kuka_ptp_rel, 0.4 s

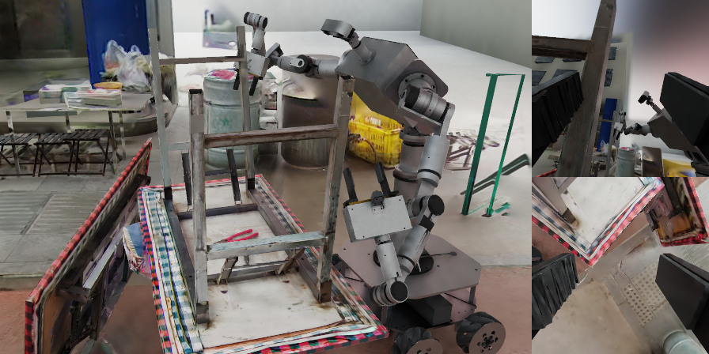R joints 158 7 -51 -110 102 131 6, 295 -526 993, 31 -1 -95, 60 -77 20, 72. L joints 18 43 -103 -13 7 -133 -101, 355 607 997, 1 -60 80, -99 10 9, 72. Camera 1001 1674 1430, -32 -88 -34, -94 35 0

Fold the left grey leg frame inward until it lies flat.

L: PTP_REL {A1 -13.38, A2 -0.94, A3 3.39, A4 7.39, A5 1.98, A6 -0.37, A7 0.25}
